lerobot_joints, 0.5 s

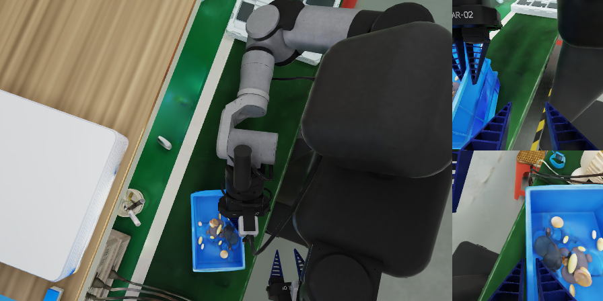R joints -64 -20 71 -113 -63 58 -103, 140 197 173, -25 66 -71, 92 38 3, 16. L joints 94 102 -4 -130 28 -48 119, 16 214 201, 36 -79 -49, -92 -39 -5, 44. Camera 204 133 1077, 5 -13 -99, -94 -34 0
{"right_j1.pos": -63.8, "right_j2.pos": -19.5, "right_j3.pos": 71.0, "right_j4.pos": -113.5, "right_j5.pos": -63.0, "right_j6.pos": 58.4, "right_j7.pos": -103.1, "right_grip.pos": 15, "left_j1.pos": 94.2, "left_j2.pos": 101.9, "left_j3.pos": -4.3, "left_j4.pos": -129.9, "left_j5.pos": 28.1, "left_j6.pos": -47.9, "left_j7.pos": 119.1, "left_grip.pos": 42}

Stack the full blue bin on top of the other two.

{"right_j1.pos": -66.1, "right_j2.pos": -21.3, "right_j3.pos": 67.8, "right_j4.pos": -117.5, "right_j5.pos": -65.2, "right_j6.pos": 61.3, "right_j7.pos": -100.5, "right_grip.pos": 42, "left_j1.pos": 94.2, "left_j2.pos": 101.9, "left_j3.pos": -4.3, "left_j4.pos": -129.9, "left_j5.pos": 28.1, "left_j6.pos": -47.9, "left_j7.pos": 119.1, "left_grip.pos": 42}
